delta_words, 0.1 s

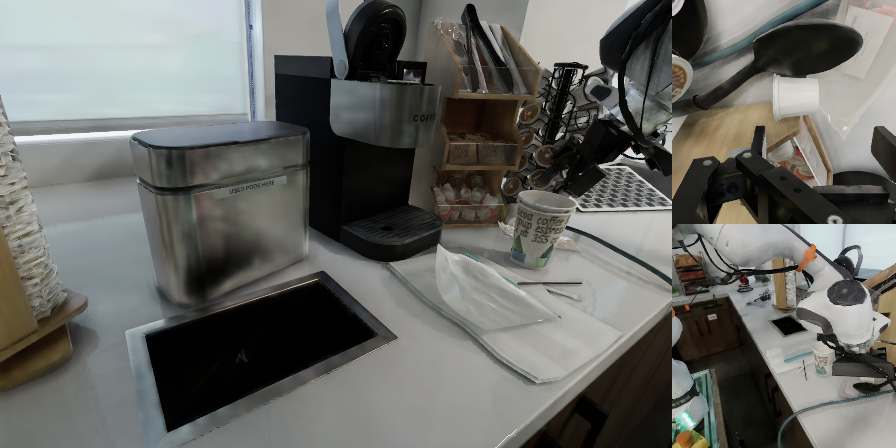R 436 222 689, -42 86 30, -24 22 -95, 80. Camera 319, 2 41 91, 100 -4 0

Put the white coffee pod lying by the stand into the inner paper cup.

R right 4 down 9 away 12 tipaway 1 cw 1 tipright 1 close 1
